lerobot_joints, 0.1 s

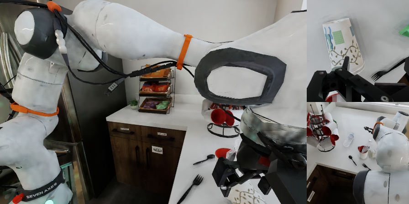R joints -23 27 -37 -92 27 108 -123, 420 -497 135, 10 15 -98, -82 57 1, 87. Camera 130 -565 426, 56 79 -27, 81 -59 -5
{"j1.pos": -23.0, "j2.pos": 26.8, "j3.pos": -36.7, "j4.pos": -91.9, "j5.pos": 26.7, "j6.pos": 107.7, "j7.pos": -122.8, "grip.pos": 99}

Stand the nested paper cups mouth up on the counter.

{"j1.pos": -29.7, "j2.pos": 36.8, "j3.pos": -32.9, "j4.pos": -77.4, "j5.pos": 30.6, "j6.pos": 101.1, "j7.pos": -127.7, "grip.pos": 99}
